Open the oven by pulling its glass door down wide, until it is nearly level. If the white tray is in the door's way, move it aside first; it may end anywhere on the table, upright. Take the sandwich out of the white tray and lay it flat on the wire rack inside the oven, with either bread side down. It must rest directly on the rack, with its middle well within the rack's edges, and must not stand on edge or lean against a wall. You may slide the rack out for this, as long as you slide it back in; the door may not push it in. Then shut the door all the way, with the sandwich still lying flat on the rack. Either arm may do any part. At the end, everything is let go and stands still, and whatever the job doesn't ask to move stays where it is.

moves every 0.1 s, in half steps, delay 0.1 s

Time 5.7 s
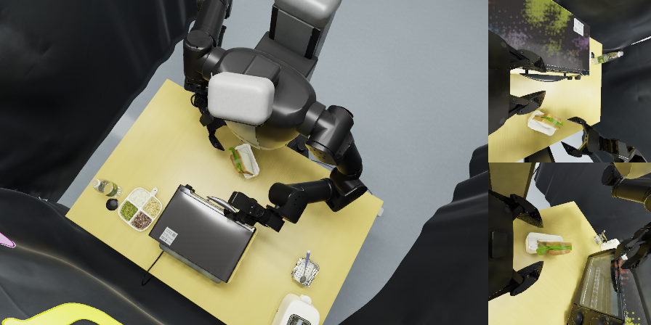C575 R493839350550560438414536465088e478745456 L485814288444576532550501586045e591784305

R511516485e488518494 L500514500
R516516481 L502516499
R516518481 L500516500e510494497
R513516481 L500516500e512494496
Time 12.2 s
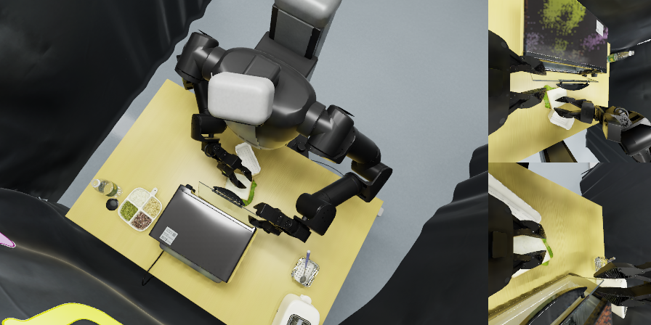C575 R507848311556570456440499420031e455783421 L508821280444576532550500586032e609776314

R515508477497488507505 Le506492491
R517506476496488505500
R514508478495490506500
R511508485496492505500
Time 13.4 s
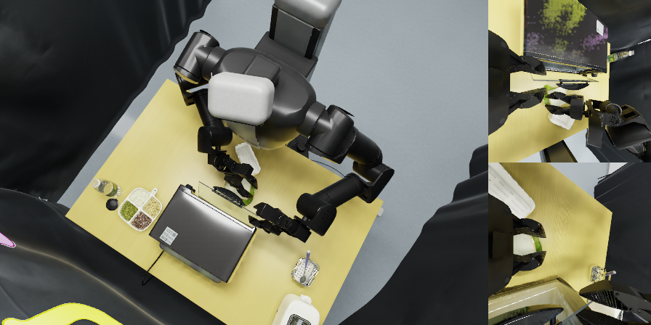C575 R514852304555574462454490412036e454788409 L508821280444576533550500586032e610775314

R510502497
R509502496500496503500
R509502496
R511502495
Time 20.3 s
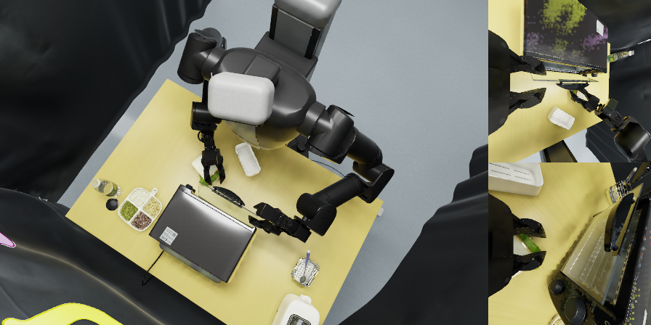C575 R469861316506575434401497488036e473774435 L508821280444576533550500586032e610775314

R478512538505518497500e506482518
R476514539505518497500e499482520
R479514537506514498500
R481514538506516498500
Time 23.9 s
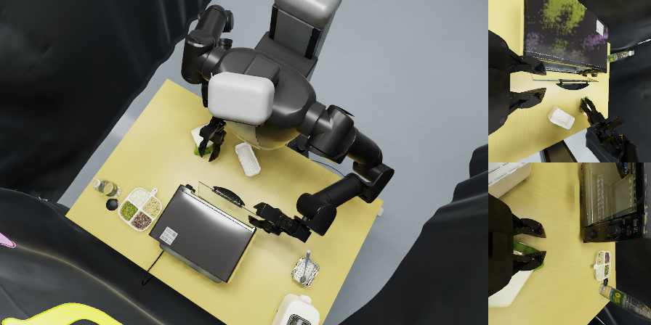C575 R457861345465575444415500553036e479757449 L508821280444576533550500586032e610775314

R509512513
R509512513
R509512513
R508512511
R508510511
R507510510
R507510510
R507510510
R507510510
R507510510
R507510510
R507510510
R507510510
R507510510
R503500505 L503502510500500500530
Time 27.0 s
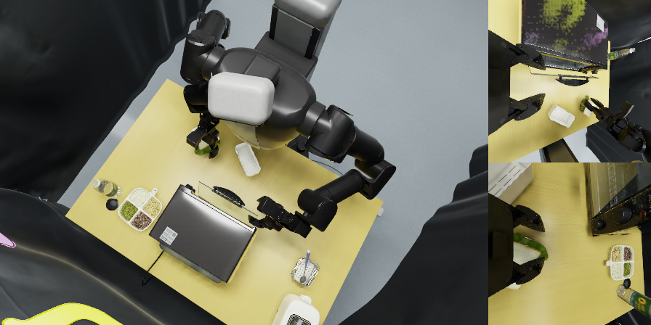C575 R453858350478592467417501556077e476762446 L509822284444576533550500586061e612774317

R480490492503502498506
R483490490503502498500
R483492493503502498500
R483490490502504499500e485516489
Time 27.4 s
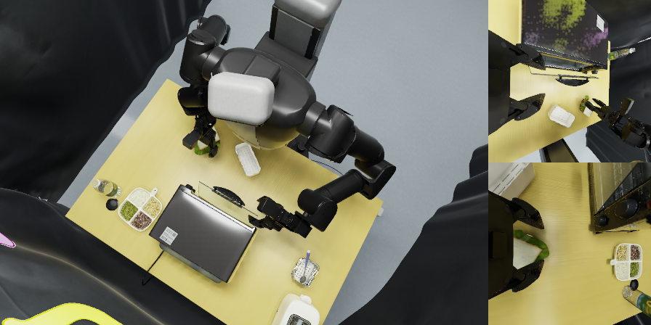C575 R452858351481594472418501557082e475766443 L509822284444576533550500586061e612774317

R481492494503504500500e480514489
R482494496503500498510
R485494496505502497510
R481494494504504499508
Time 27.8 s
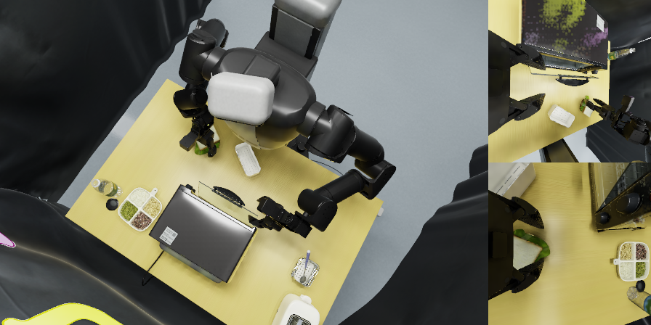C575 R451857352484596477418500558088e473769441 L509822284444576533550500586061e612774317

R484494492503502498500e482516486
R484494494503502498500e470514489
R480496497503502500500
R485496493
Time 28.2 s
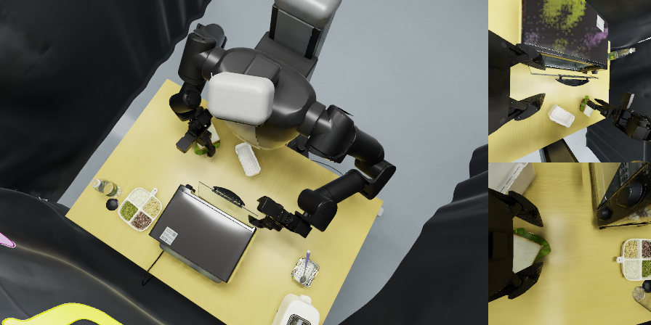C575 R450857353486597481419500559092e471772438 L509822284444576533550500586061e612774317

R491496491e489504498
R493494490e487502499
R495496493
R494496492
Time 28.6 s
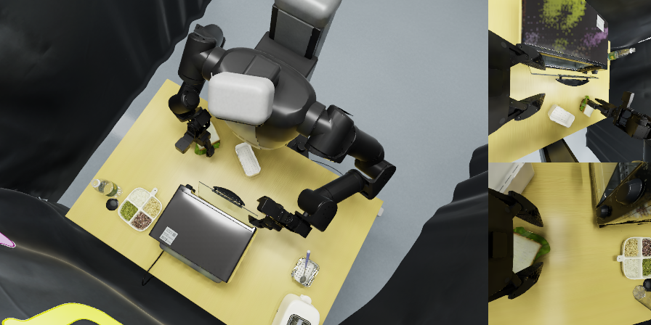C575 R449857353486597481420500559092e470772438 L509822284444576533550500586061e612774317

R495496493
R497496495
hold
hold
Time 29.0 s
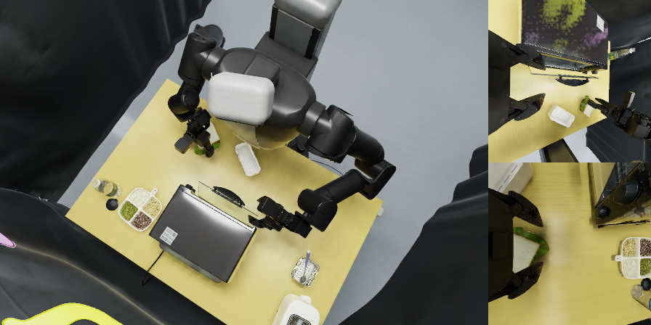C575 R449857352486597480419500559092e470772438 L509822284444576533550500586061e612774317

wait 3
R500512500 L507506510
R498524501 L511512519
R503530505 L513514525
R503530505 L514514527
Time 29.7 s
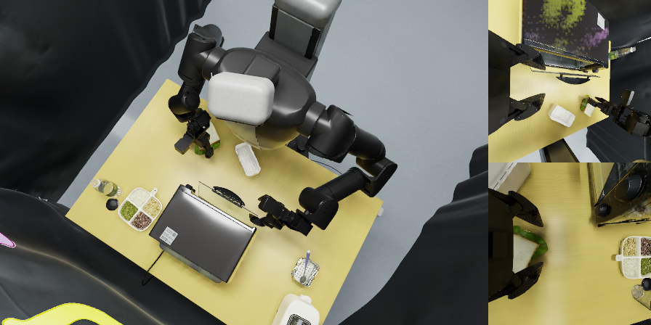C575 R448860352485597480420500560092e468772438 L511823286444576531550501587062e614773320

R503530505e480500502 L516518530
R503530505e480500499 L518518532
R503530505 L518518529
R504526502 L516516526
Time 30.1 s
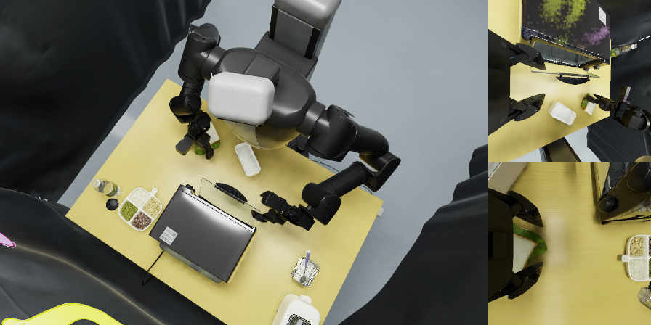C575 R448866352485597480420500560092e466771439 L513826291444576532550501586063e616771324

R505518507 L513516522
R508512511 L512514521
R514508520 L513518522
R520506525 L515522524
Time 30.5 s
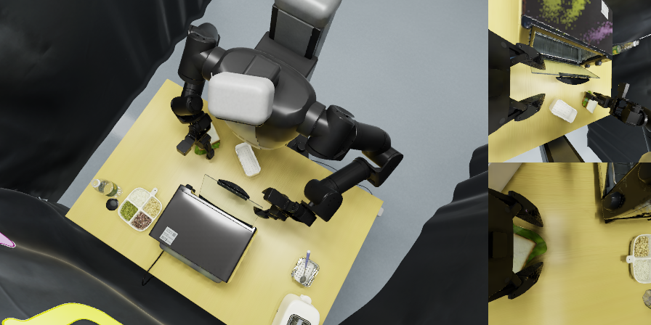C575 R449868354485597480420500560092e466770440 L515828294444576531550501586063e618769328

R522504524 L517524527
R522502524 L517524527
R521500522 L515522524
R523502523 L513524522
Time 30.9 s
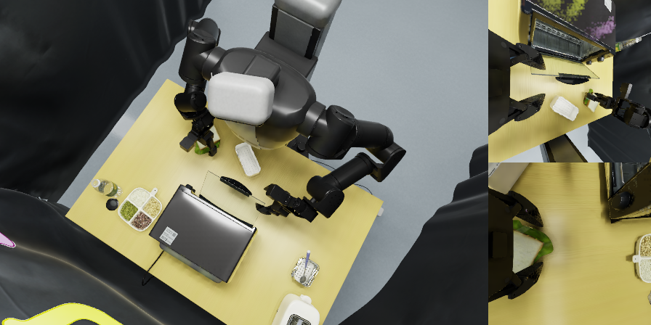C575 R452868358485597480420500560092e467767443 L517832298444576532550501586063e620767332

R526502523 L513528522
R529502524 L513530522
R530502525 L513530522
R530502525 L515530521
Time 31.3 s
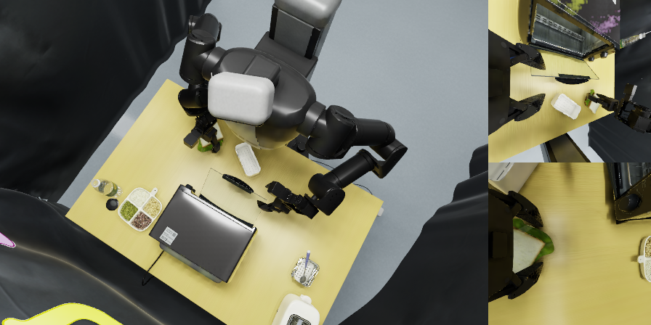C575 R455868362484597480420500560092e468764446 L519836301444576532550501586063e621766334

R529502524 L514528520
R529502524 L513528518
R531502522 L512530516
R532504524 L512532516
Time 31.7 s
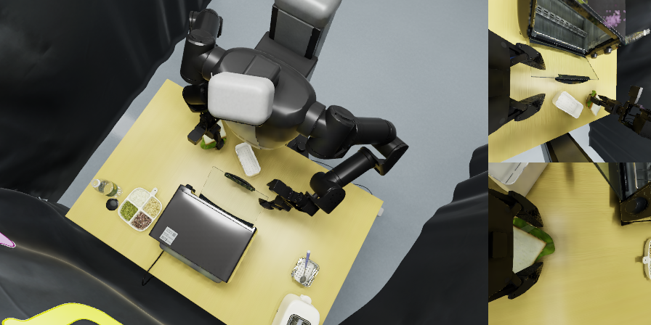C575 R459868365484597480420499560092e470760449 L521841304444576532550501586063e621765336

R532504524 L510532515
R530504525 L509528513
R529504524 L508526511
R528502522 L507524510
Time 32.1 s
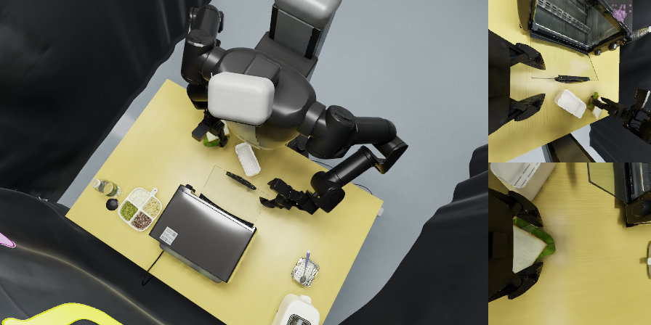C575 R463868368484597480420499560092e471757451 L522846306444576532550501586063e621765336

R525502521 L507524510
R523502518 L506522508
R522504517 L505520507
R520504515 L505518507
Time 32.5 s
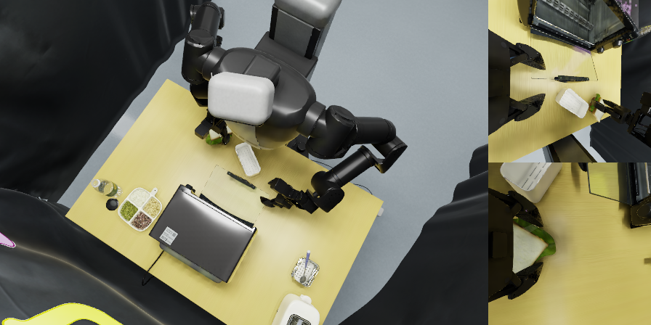C575 R466868371484597480420499560092e471755452 L522850307444576532550501586063e621765337

R519504516 L503516505
R519504516 L503514505
R518504514 L503514505
R516504513 L503514505
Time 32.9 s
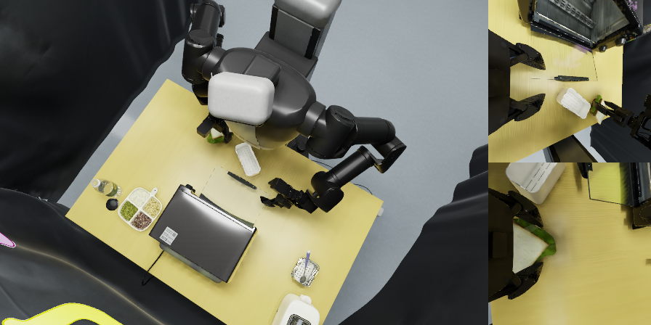C575 R468868372484597480420500560092e472753453 L523852307444576532550501586063e620766337

R514504512 L503510505
R514502512 L502508503
R514502512 L502508503
R515502511 L502510503
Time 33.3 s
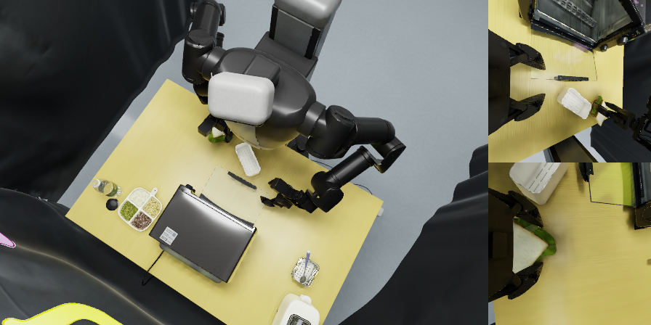C575 R469868374485597480420500560092e472752453 L523853308444576532550500586063e620766337

R514502510 L502510503
R513504511 L502508503
R513504511 L501508502
R513502511 L501508502
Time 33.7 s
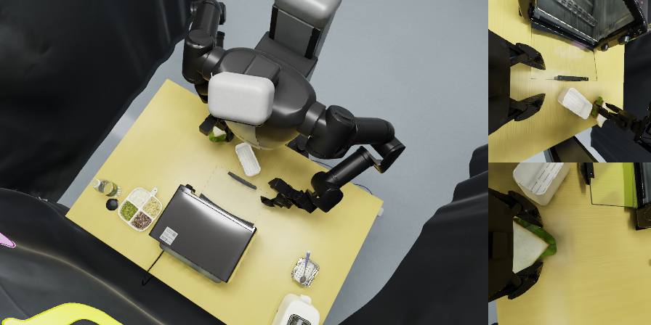C575 R470868374484597480420500560092e473752454 L523855308444576532550500586063e620766336

R511502509 L501508502
R509502506 L501508502
R506502505 L501510502
R505502504 L501510502
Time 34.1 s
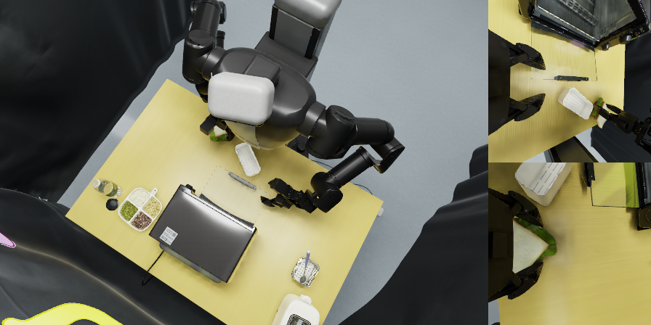C575 R471868375485597480420500560092e473751454 L523856308444576532550500586063e620767336

R505502504 L501506502
R504502502
hold
hold
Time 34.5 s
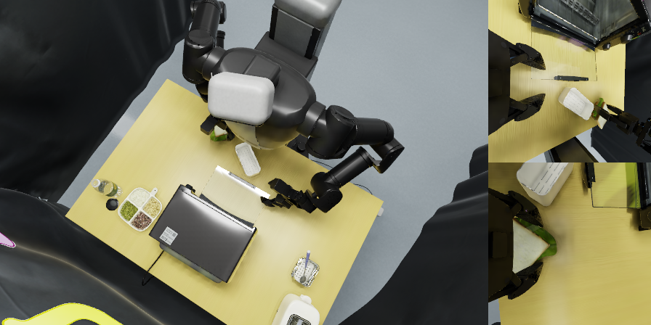C575 R471869375485597480420500559092e473751454 L523856308444576532550500586063e619767336

hold
R507500507
R512500514
R518500519
R519502521
R518500519
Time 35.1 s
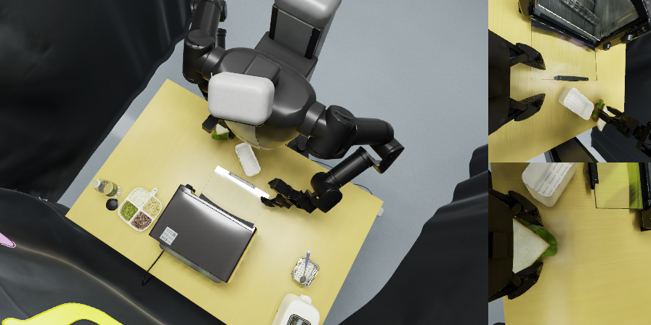C575 R474869378485597480420500560092e474749455 L523856308444576532550500586063e619767336

R517500520
R517500520
R516502518
R517502520
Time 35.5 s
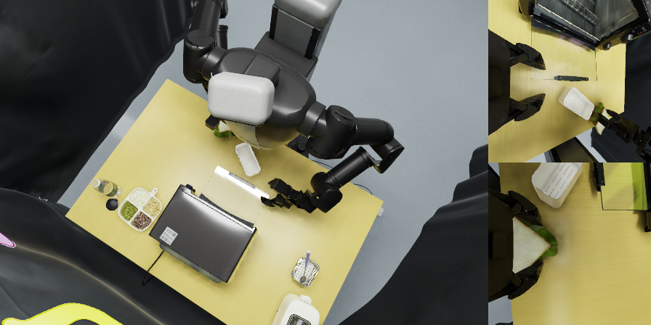C575 R477868381485597480420500560092e474746456 L523856308444576532550500586063e619767336

R518502522
R511492512
R500484500
R493474493
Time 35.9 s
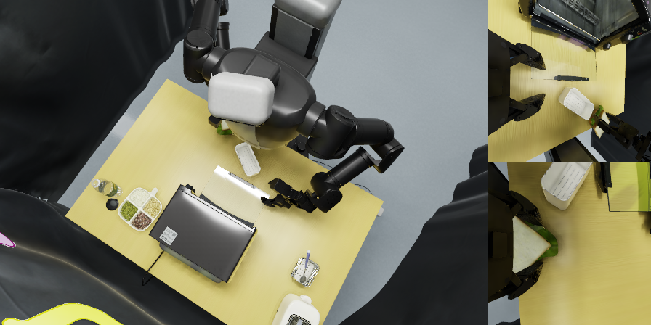C575 R480867383486597481419500559092e474744457 L523856308444576532550500586063e619767336

R490470497
R494468499497500502500
R494468499
R496470501
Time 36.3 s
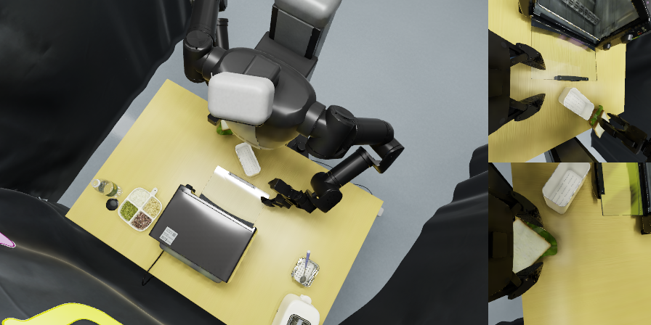C575 R480861383486597479419501559092e473740459 L523856308444576532550500586063e619767336

R493470500498500504500
R493468500e503472508
R496468501e505472507
R493480497
